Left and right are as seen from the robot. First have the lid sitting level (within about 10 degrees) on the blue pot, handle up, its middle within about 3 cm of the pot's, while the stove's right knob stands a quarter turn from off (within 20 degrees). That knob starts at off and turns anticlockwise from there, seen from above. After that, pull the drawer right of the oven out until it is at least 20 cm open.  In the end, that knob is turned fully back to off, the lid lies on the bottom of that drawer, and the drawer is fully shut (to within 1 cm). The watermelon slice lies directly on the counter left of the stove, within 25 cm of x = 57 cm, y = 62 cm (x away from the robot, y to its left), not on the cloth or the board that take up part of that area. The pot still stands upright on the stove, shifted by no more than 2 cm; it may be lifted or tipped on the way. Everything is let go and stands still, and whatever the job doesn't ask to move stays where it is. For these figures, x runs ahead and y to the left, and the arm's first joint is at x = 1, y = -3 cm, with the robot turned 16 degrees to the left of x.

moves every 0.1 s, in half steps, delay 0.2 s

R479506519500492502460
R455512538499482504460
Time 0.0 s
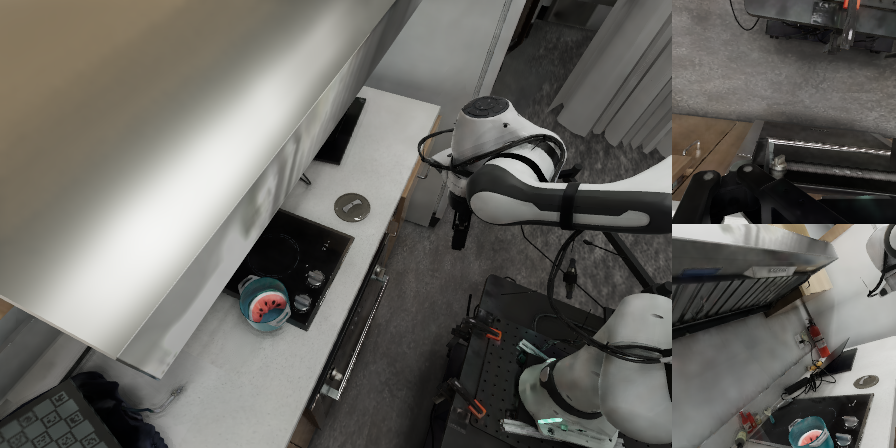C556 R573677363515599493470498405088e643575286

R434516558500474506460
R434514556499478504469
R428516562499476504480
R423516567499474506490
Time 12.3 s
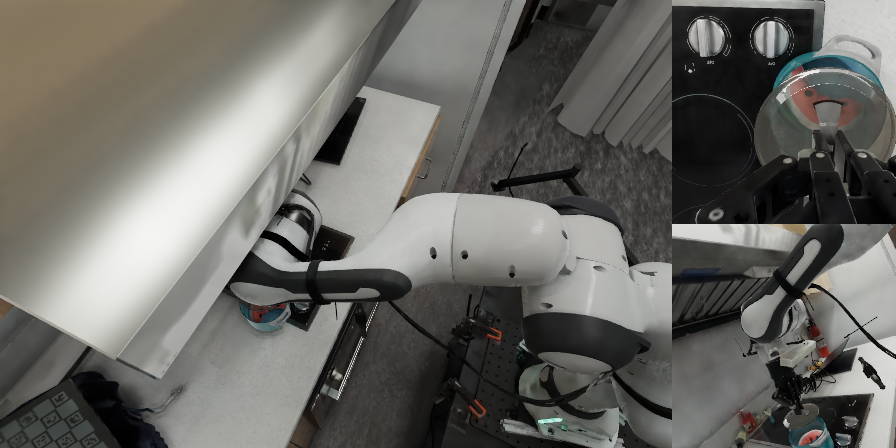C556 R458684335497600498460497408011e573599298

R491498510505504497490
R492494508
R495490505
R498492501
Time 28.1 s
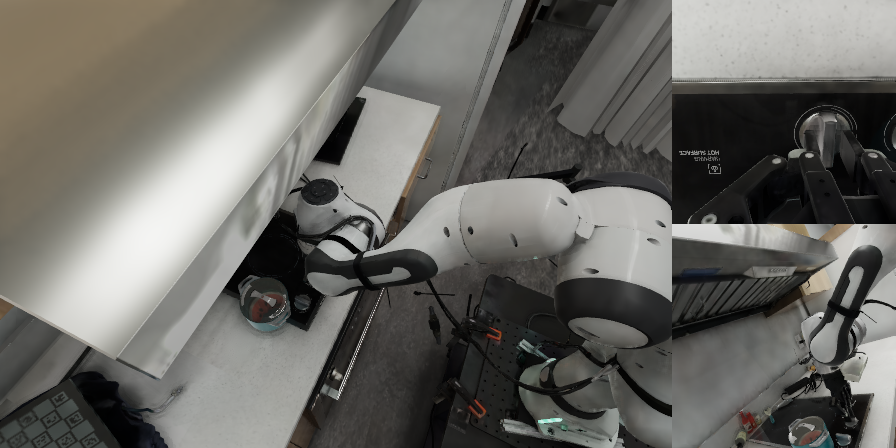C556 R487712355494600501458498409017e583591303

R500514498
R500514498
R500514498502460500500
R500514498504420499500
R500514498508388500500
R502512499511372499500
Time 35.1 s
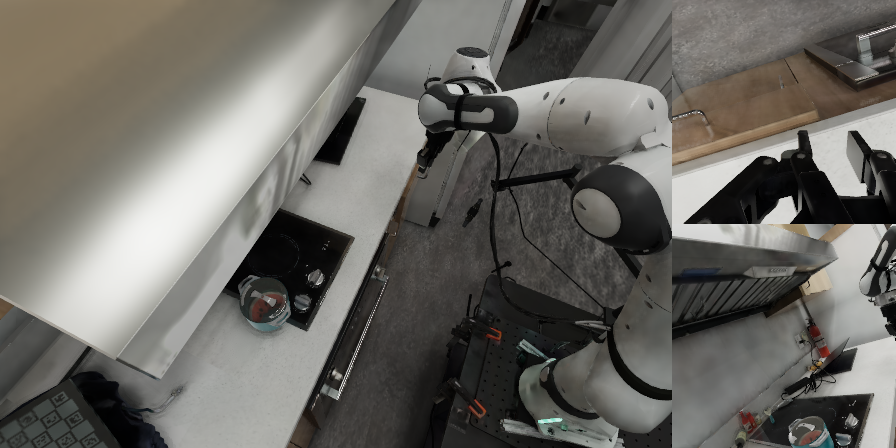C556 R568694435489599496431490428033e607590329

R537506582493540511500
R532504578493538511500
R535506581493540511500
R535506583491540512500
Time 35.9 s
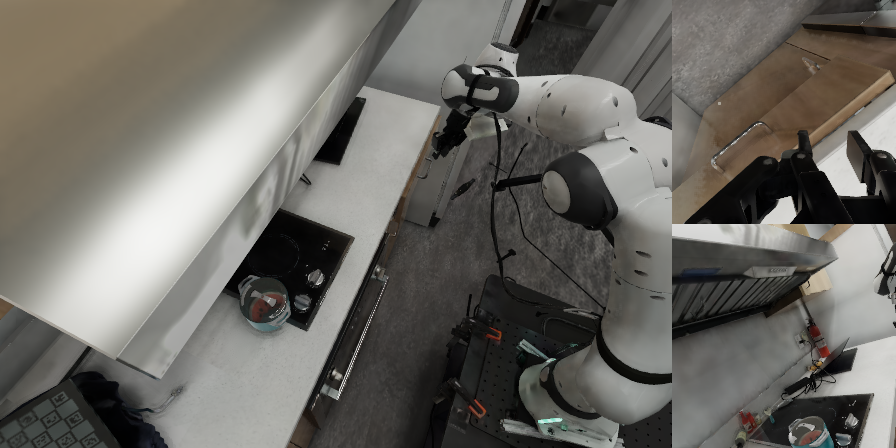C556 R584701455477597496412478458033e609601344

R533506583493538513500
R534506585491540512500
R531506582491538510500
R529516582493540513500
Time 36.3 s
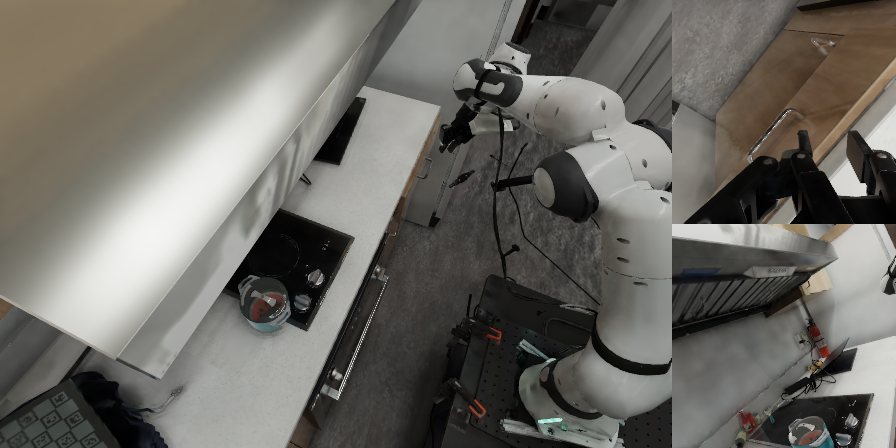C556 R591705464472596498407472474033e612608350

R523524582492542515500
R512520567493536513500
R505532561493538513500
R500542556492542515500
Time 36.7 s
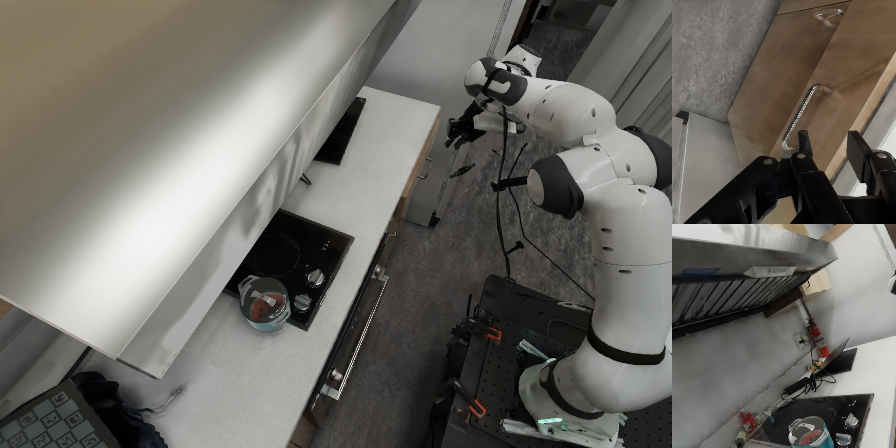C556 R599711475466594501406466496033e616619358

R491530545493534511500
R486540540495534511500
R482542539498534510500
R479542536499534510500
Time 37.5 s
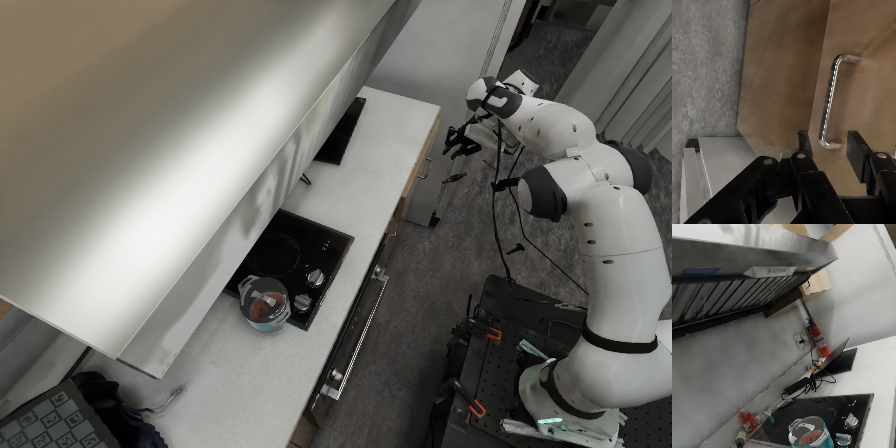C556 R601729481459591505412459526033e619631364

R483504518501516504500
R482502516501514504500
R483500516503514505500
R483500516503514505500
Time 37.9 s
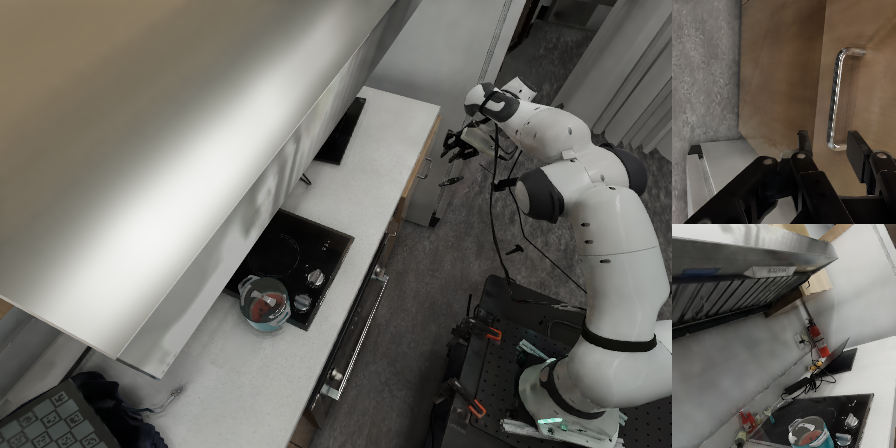C556 R600733482458590506415458532033e619633364

R484500514503514505500
R484496513501512504500
R485490511501510504500
R487484511501508502500
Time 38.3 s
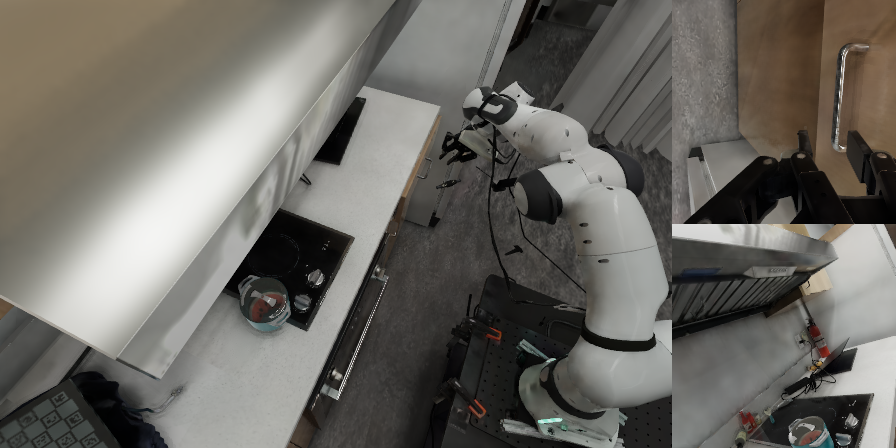C556 R600735482457590508417457535033e619634365

R486482513503508503500
R486480513503506503500
R487480511503506503500
R488482507
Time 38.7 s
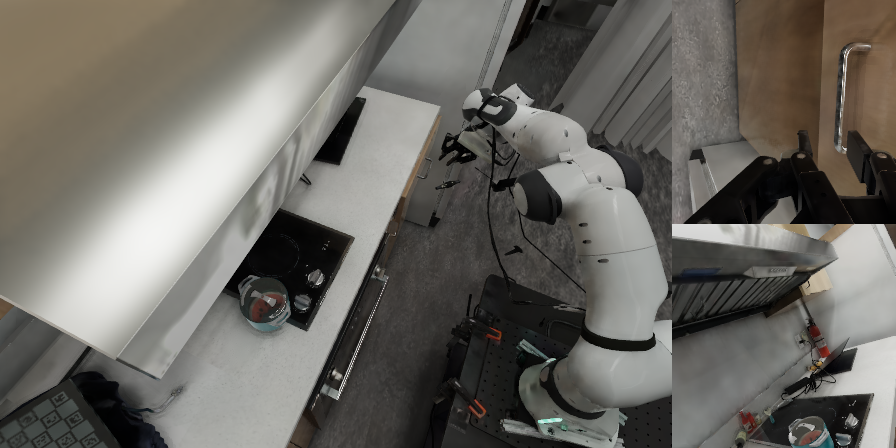C556 R599736483457590509417457536033e619635365

R490484506
R493486502
R496490499
R499494498
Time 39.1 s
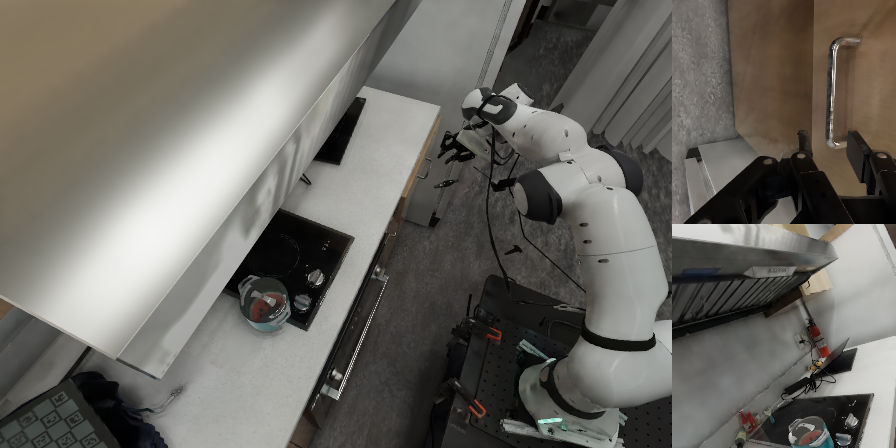C556 R598734484456589511419455537033e619634365

hold
R501502496
R501504494
R503504497
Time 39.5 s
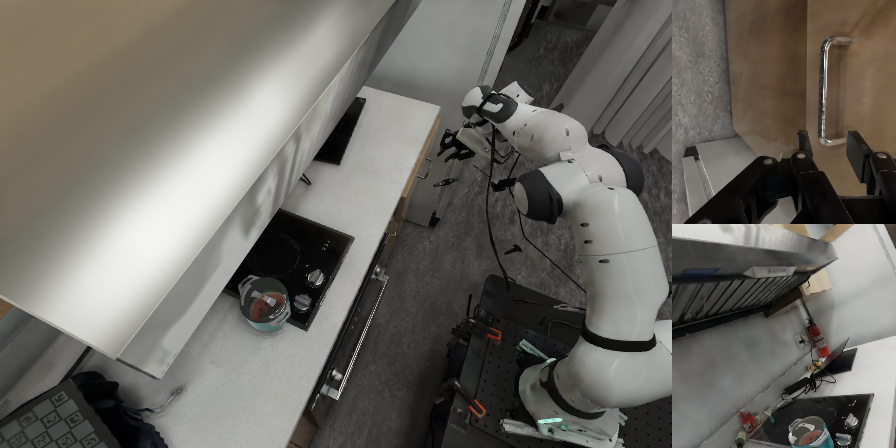C556 R598733484456589511419455537033e619634365

R503502497
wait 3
R492514506
R481532512
R473546518
R469556523
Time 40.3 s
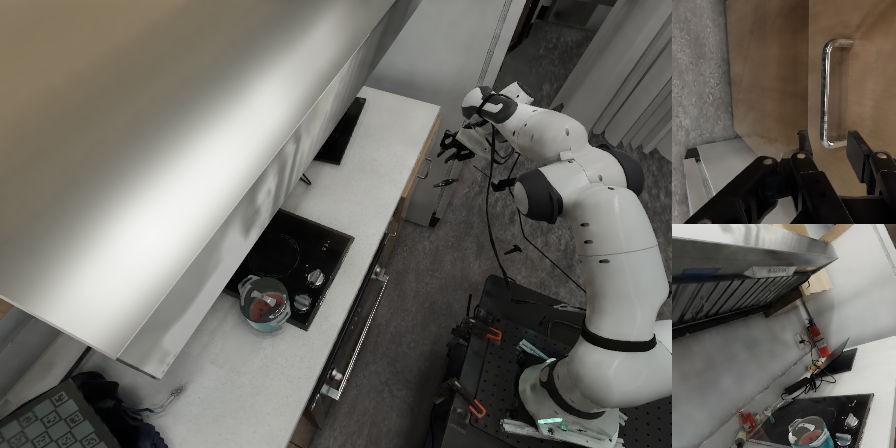C556 R597734484456589510419455537033e618634365

R472554528
R476550531
R480544530
R484538531
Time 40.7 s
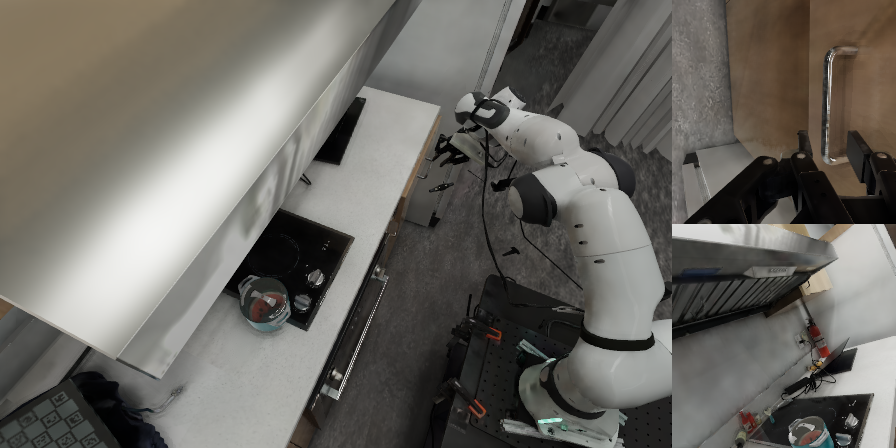C556 R594740484456589509418456538033e617638365

R484534529
R487528526
R488528524
R488528524
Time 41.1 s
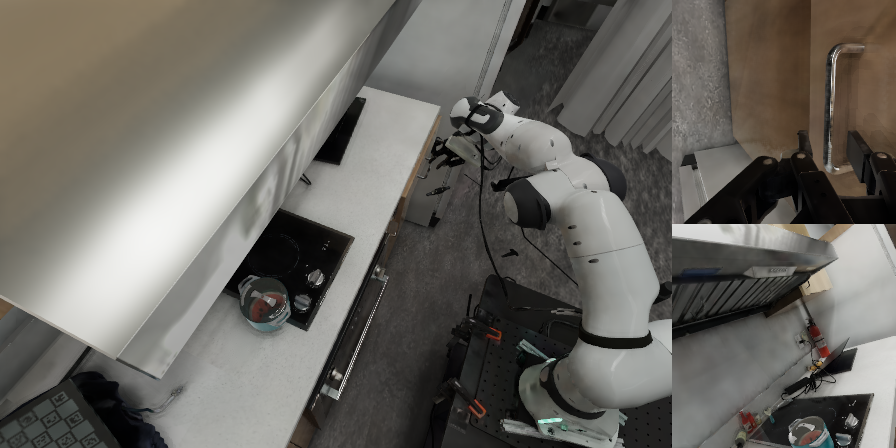C556 R592743485457590510418456538033e617642366

R488530522
R490526522
R493522521
R495516519
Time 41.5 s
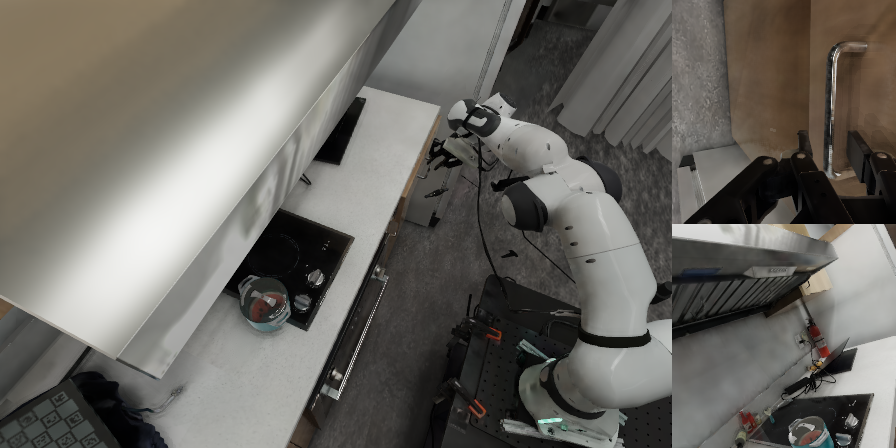C556 R591745485457590510418456537033e617645367

R498514518
R498512518
R498508518
R496500517
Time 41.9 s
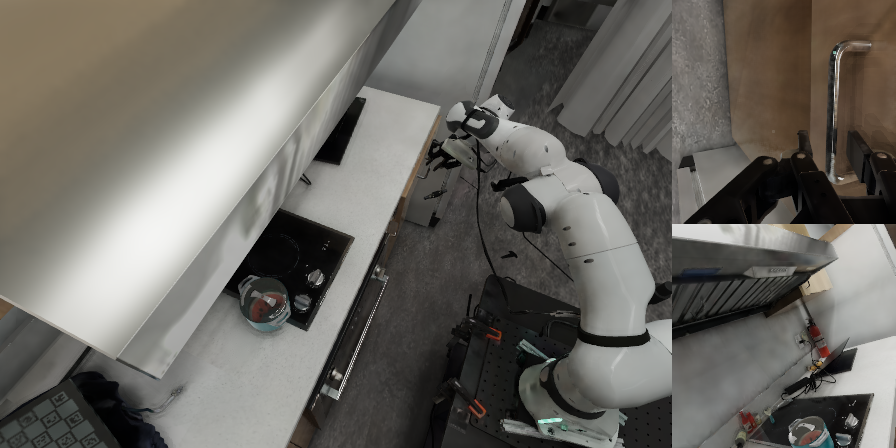C556 R590747485457590509418457538033e617647367

R495488519
R494482515
R494482509
R498490501
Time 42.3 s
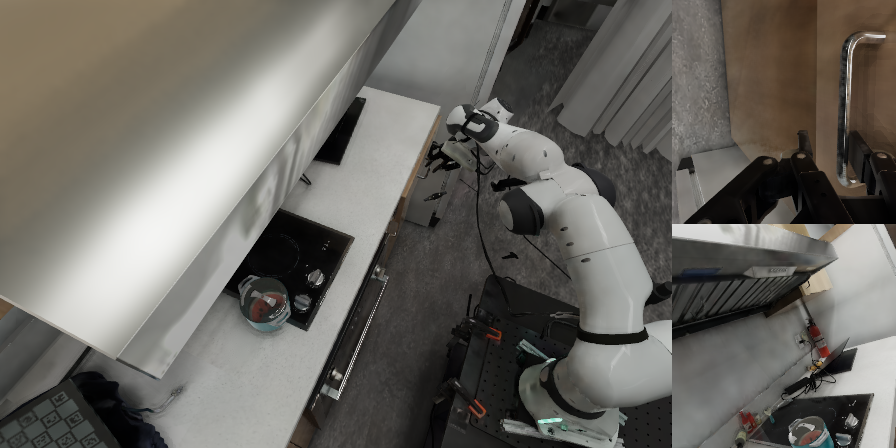C556 R590749488456589511419455538033e618650367

R499498496
R502502492
R502504492
R502502492
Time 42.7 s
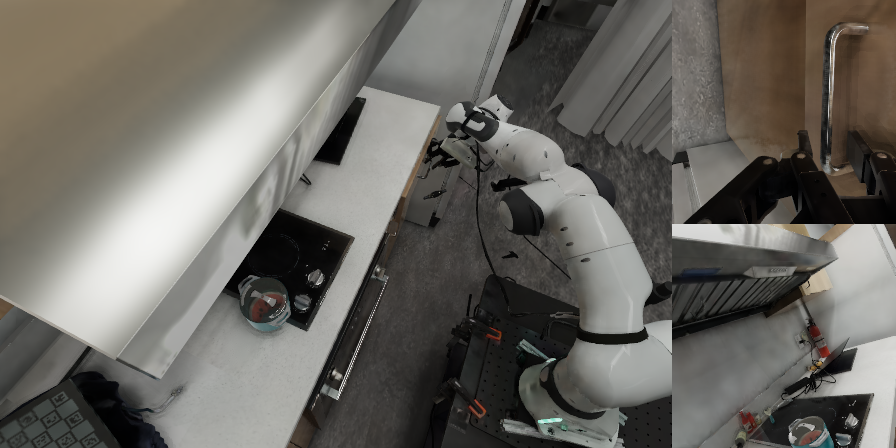C556 R590747489456589512419455537033e618651367

R500502492
R500500494
R500500494
R500500494
R501500494
R501498496
R501498496
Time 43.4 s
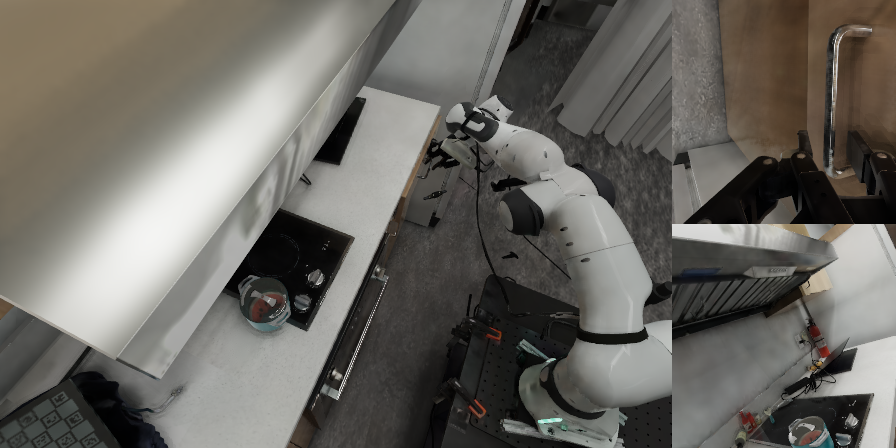C556 R590748488456589511419455537033e618651367

R500496498
R500496498
R500496498
R500496498
R500496498500500500468
R500496498500500500468
R500496498500500500471
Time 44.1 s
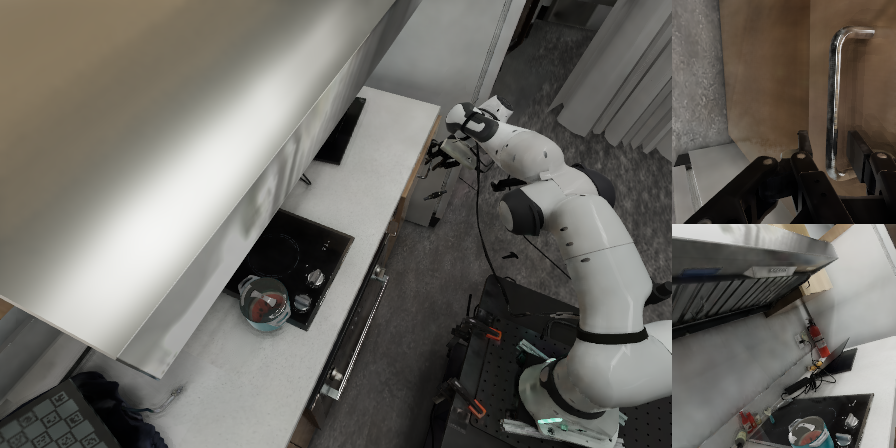C556 R590748488456589511419455537030e618651367

R499496498500500500481
R500500498500500500491
R500500498500500500492
R500500498500500500492
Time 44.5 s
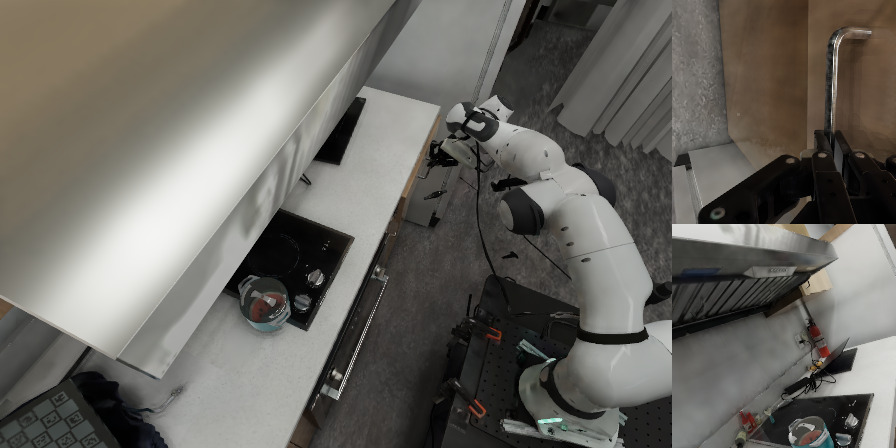C556 R590748488456589511419455538009e618649367

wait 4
R517500492
R533500484
R559500472
R582500461
R573500465
R580500462
R584500461
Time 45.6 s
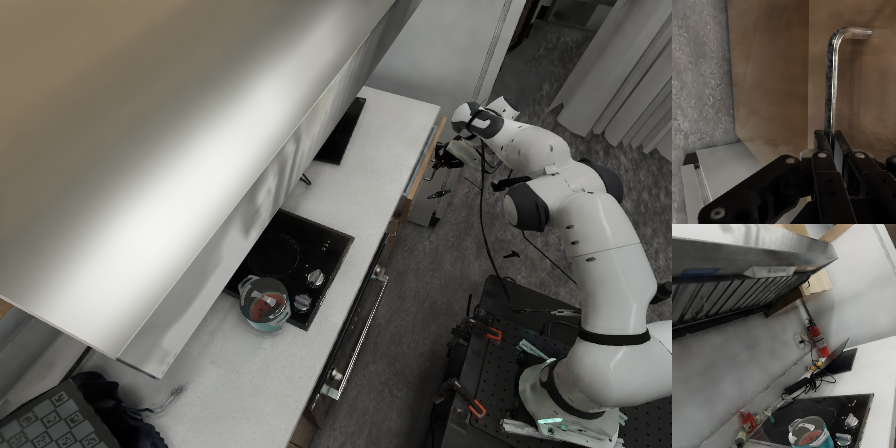C556 R598748484457590510418456538009e619644367

R573500465
R580500462
R585498460
R575498465
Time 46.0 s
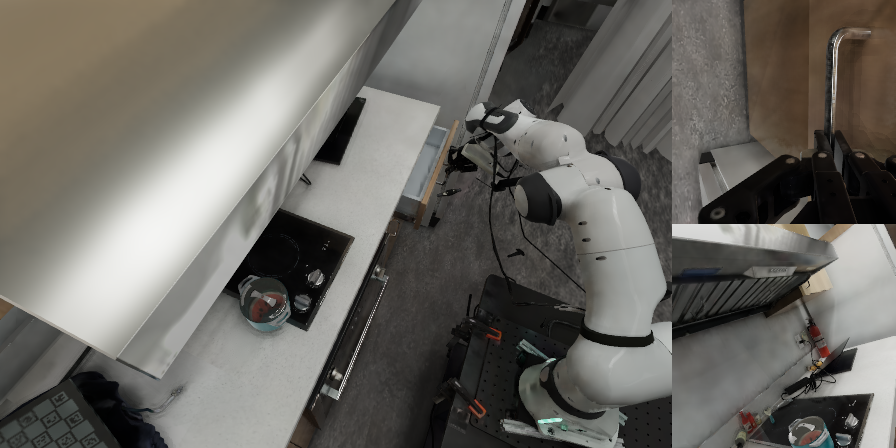C556 R607748480457590509418457538009e622638366

R575498465
R568498468
R561498470
R554498474
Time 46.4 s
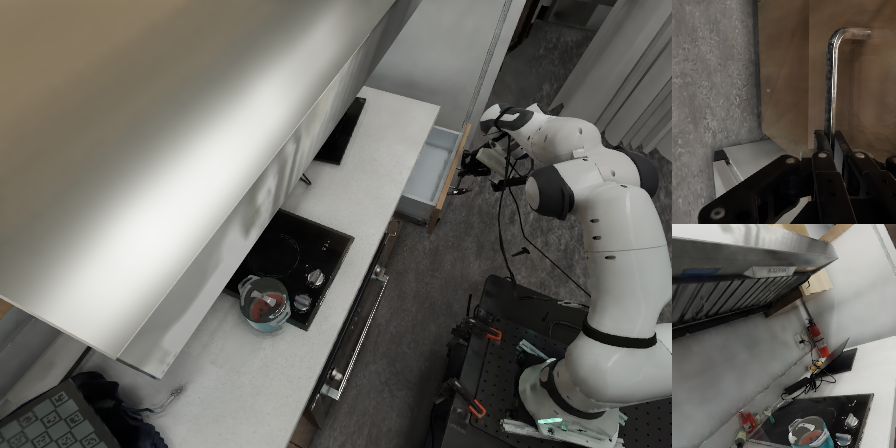C556 R619748474457590509418457538009e626633365

R537498483
R531498485
R524498487
R521498489
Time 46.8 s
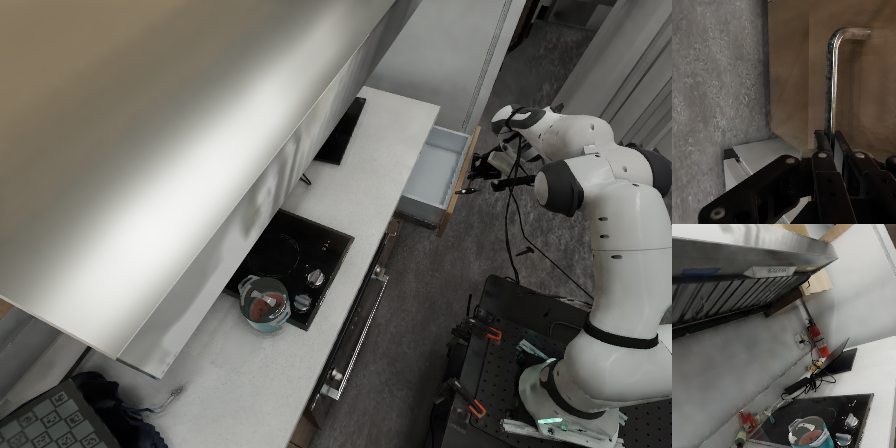C556 R626747471457590509418457538009e628630364

R521498489
R523498489
R526498488
R526498488
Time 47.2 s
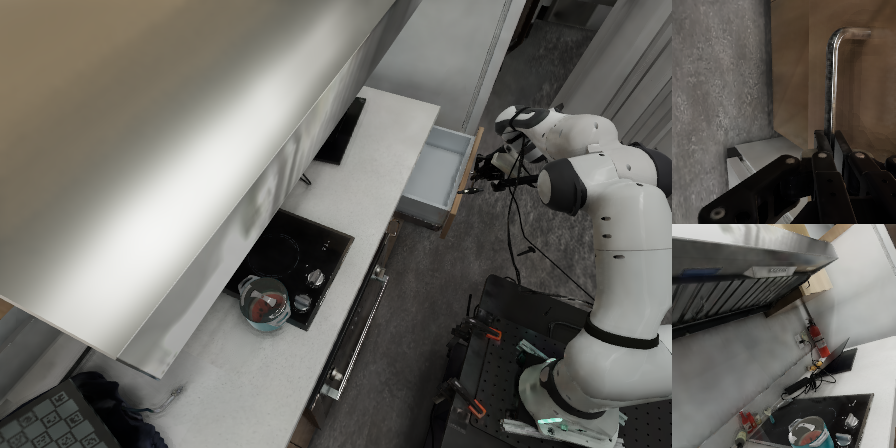C556 R628747470457590509418456538009e629629364

R521498491
R514498493
R510498494
R507498498
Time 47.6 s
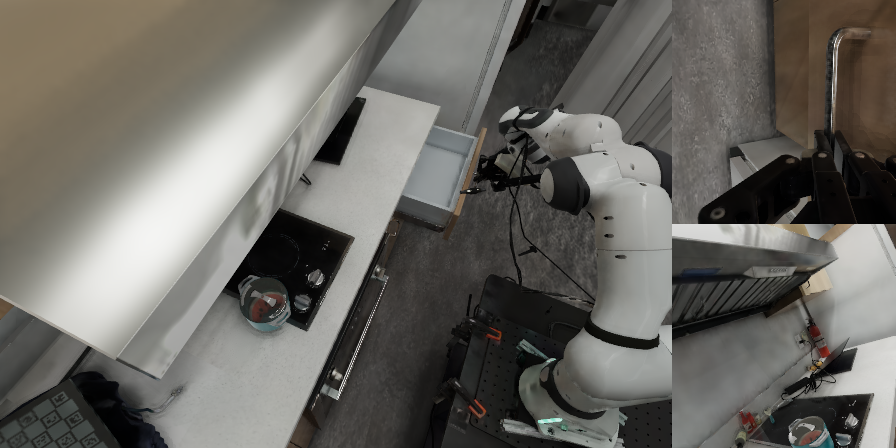C556 R630747469457590510418456538009e630628364

R507498498
R507498498
R507498498
R507498498
R504498499502500500521
R500498500502500500521
R500498500502500500521
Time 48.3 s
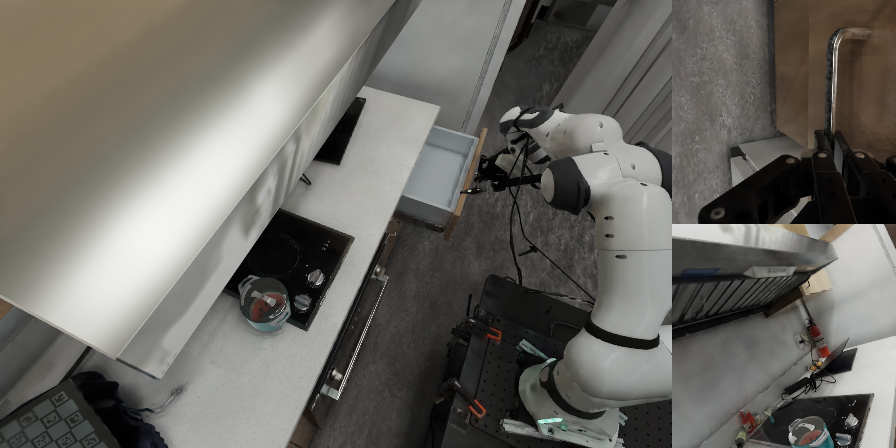C556 R630747469457590510418456538009e630628364

R500498506504500501510
R509484513501498502500
R520472518497496503500
R529468530495496505500
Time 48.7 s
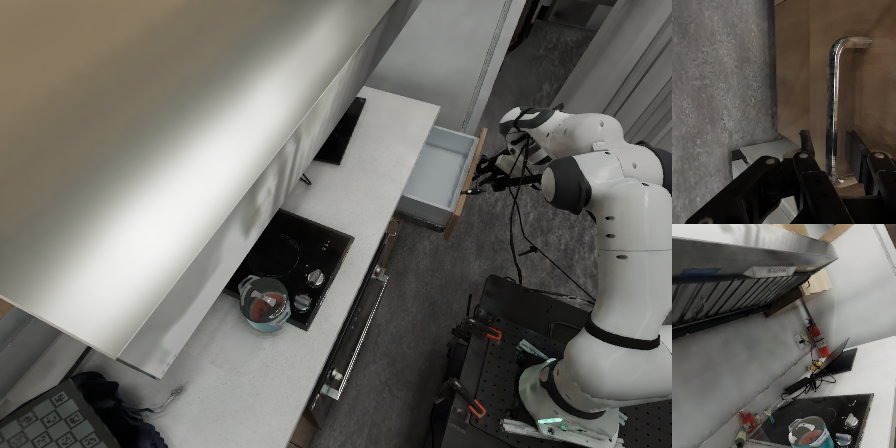C556 R630747467456589508419456538030e630627363

R540468545495496505500
R542472556493496502500
R540480562494496499500
R533484558495498495500
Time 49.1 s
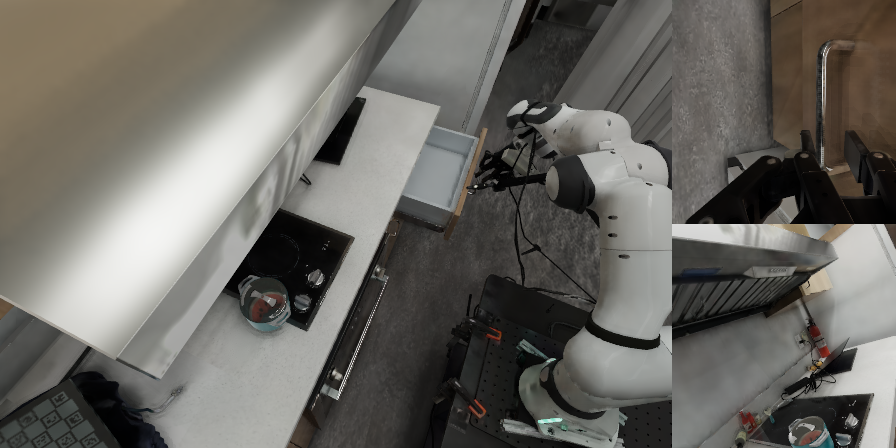C556 R633740468452588504419455538029e633628364

R526484554496500491500
R517478546497500489500
R514472541497500487500
R504450540497498479500
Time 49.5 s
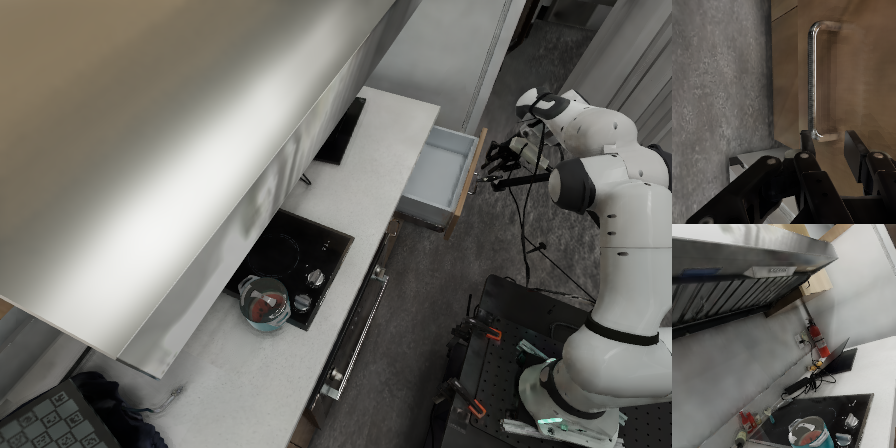C556 R636735472453588501418457538029e636631364

R494432540497496472500
R466410537496494460500
R442392535496492451500
R413390525502478459500
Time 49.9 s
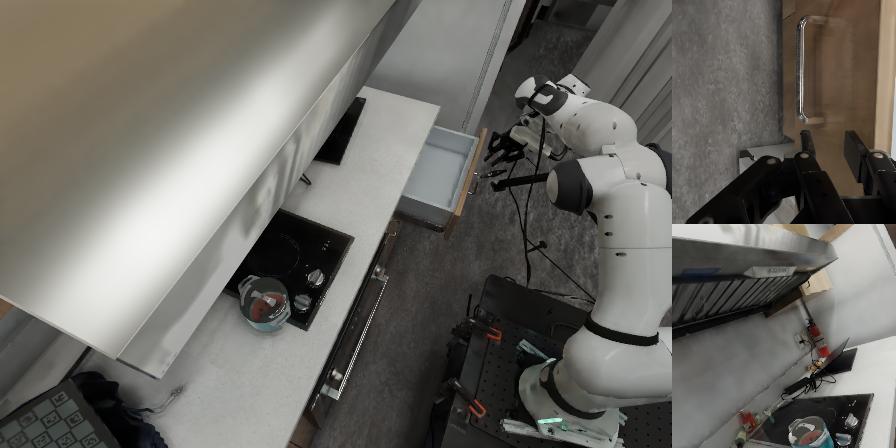C556 R636726475462593498414466538029e632629364

R395396515505466470500
R389410505509456482500
R391420497510452486500
R404436494509452490500
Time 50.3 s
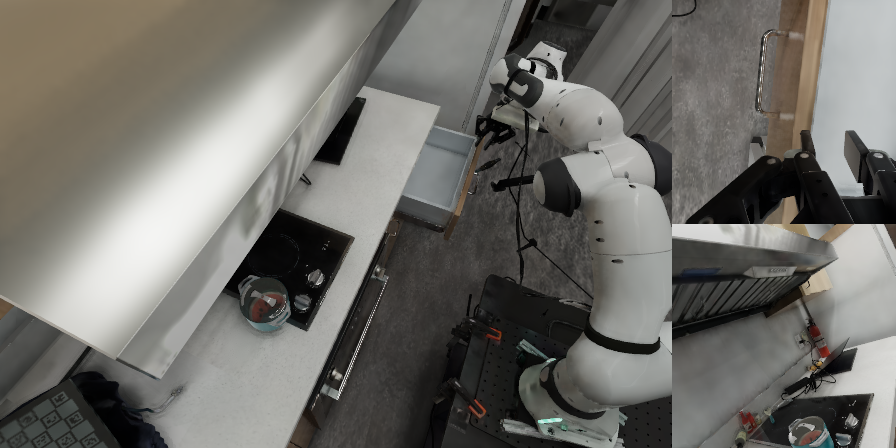C556 R619709476478597494405480525029e623624362

R414446490508454492500
R420452490508458494500
R448470495505470495500
R448474487505470497500
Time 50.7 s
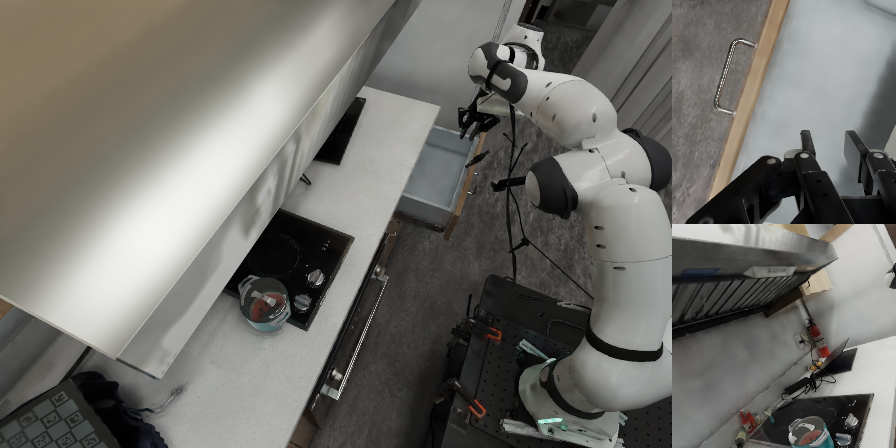C556 R606700474483598493401484505029e617620359

R443474479507466498500
R433472471507462498500
R423470460507460496500
R421470453509460496500
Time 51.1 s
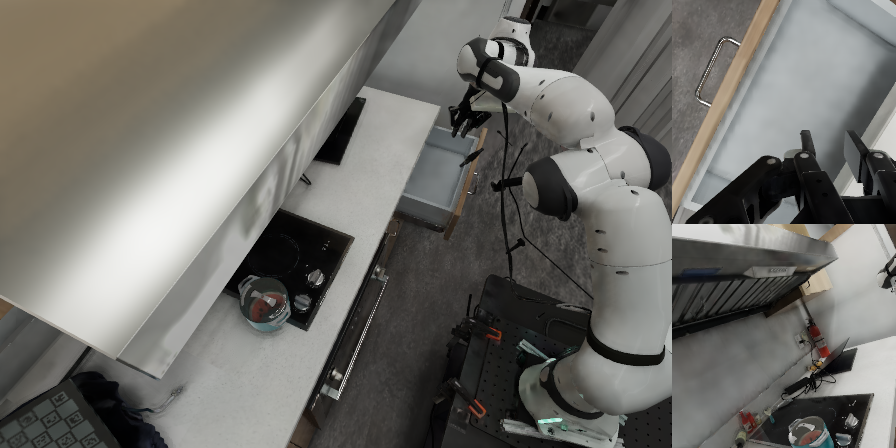C556 R598695471486599492402485490029e613616356

R424472450509460498500
R429478445511460499500
R434484442513462499500
R435486440513462499500
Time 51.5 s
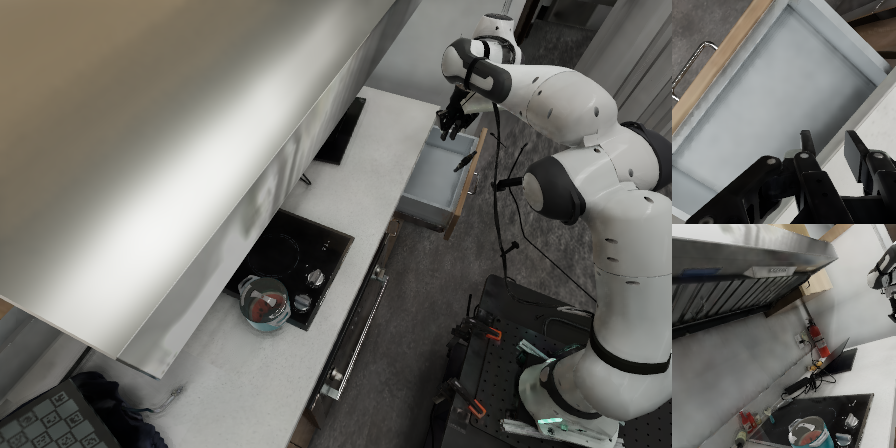C556 R585690461490599490406488470029e608608349

R453490457512470501500
R451490457512470501500
R451490457512470501500
R445488449513466499500
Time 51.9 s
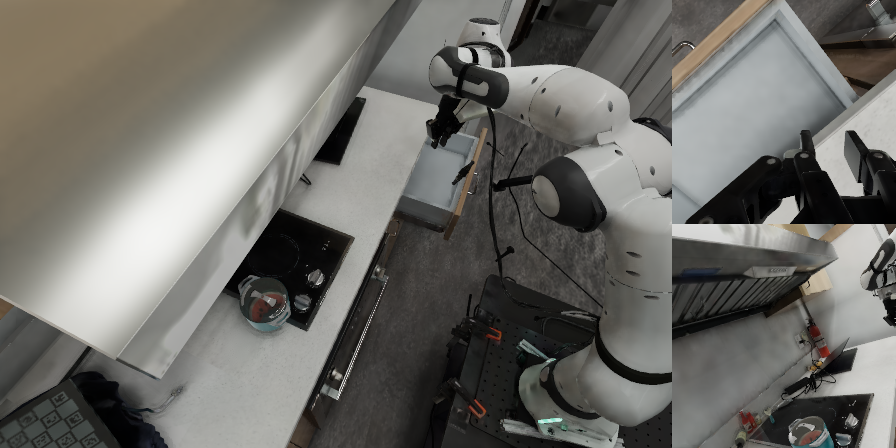C556 R577689451493599490411489455029e605600341

R454488463513472499500
R450486462513472499500
R448486460514470502500
R441484454514466502500
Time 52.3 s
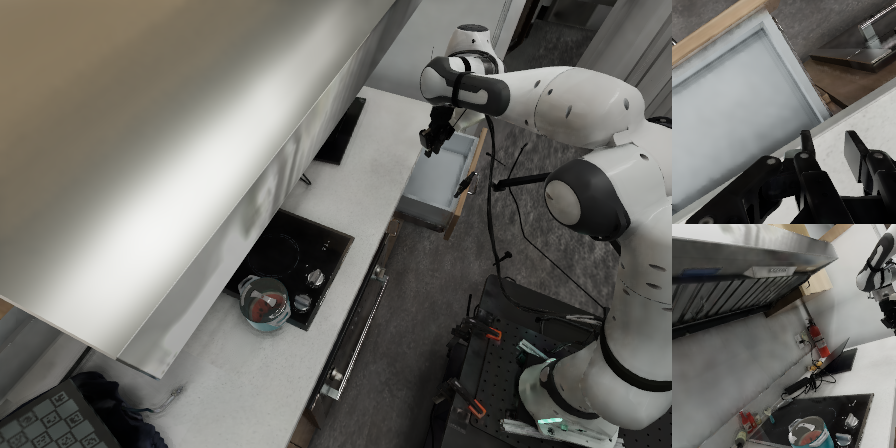C556 R570688441495599491419491443029e605594334

R452486469512472501500
R449484466512472501500
R447484466514470502500
R440484460514466502500
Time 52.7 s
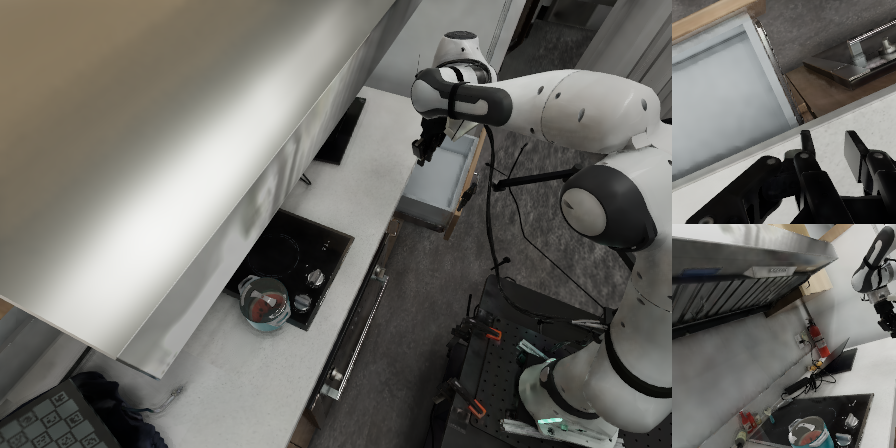C556 R563686431498600491428492431029e605590328

R451486473514474502500
R448484470514472503500
R446484470514470503500
R438484461514466503500
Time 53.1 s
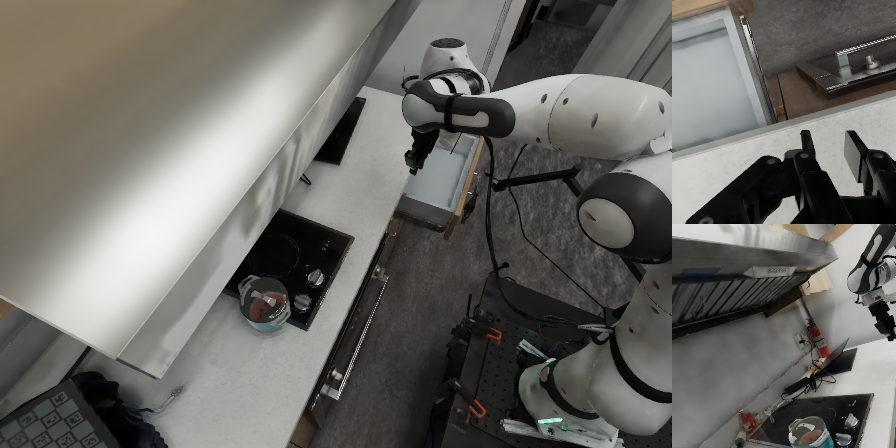C556 R556685423500600493437494423029e606587323

R446484476514474503500
R443486473514472503500
R441486473512468503500
R438488470512466503500
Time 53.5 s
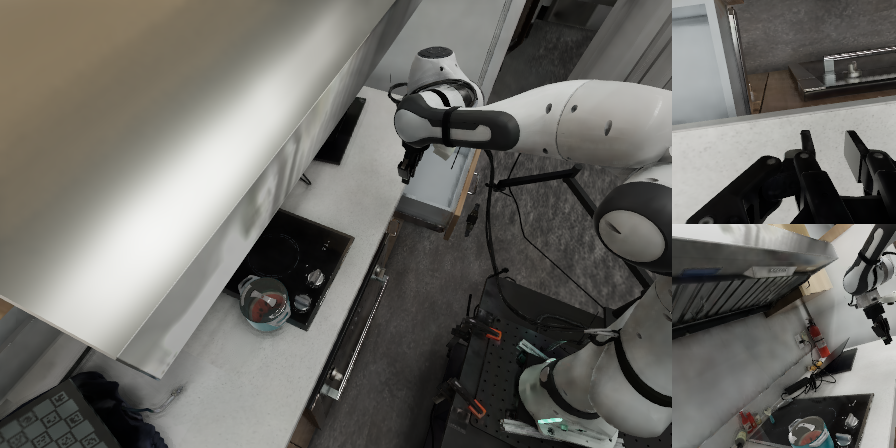C556 R549684413501600495450496413029e607584317

R430488466511460505500
R425490462513456507500
R437490478510464509500
R438492476510462509500
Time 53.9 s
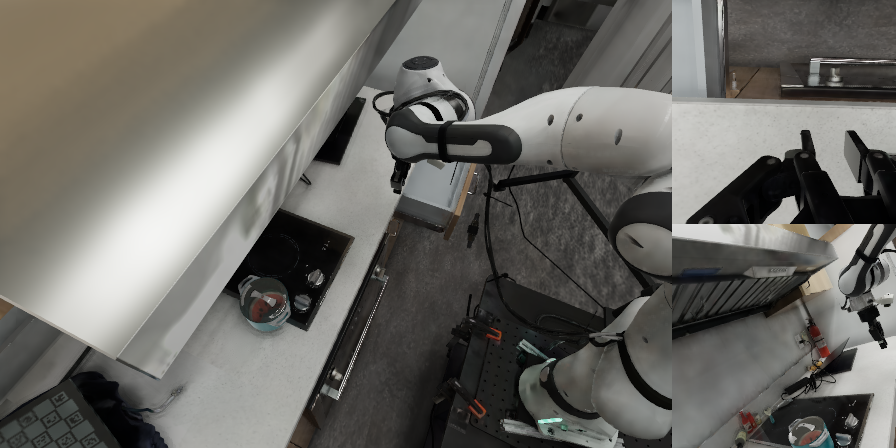C556 R541684403503600496467497406029e607582313

R434492475510458509500
R442492485510466509500
R433492479510462509500
R428492474510458509500
